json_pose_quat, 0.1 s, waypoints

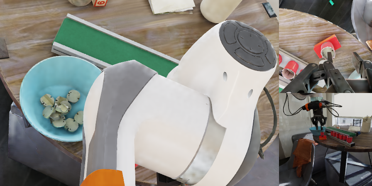R 489 -236 91, -1 0 -100, -16 99 0, 42. Camera 298 0 711, 40 -34 -85, -14 -94 31
{"arm": {"position": [0.489, -0.236, 0.091], "rotation": [0.005, 0.081, -0.997, 0.001], "gripper": 0.042}}

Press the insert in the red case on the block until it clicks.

{"arm": {"position": [0.489, -0.235, 0.080], "rotation": [0.006, 0.073, -0.997, 0.000], "gripper": 0.041}}
